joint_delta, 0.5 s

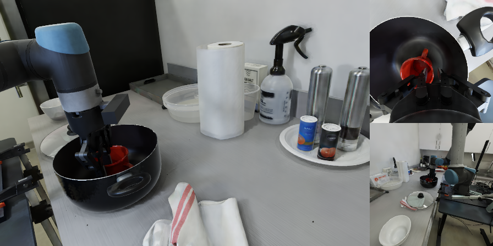R joints -229 -79 139 -150 -88 -9, 352 -193 80, 2 2 -100, -65 -76 -3, 30. Camera 256 -678 387, 51 74 -43, 79 -60 -10

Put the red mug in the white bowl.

R500506501493500500470
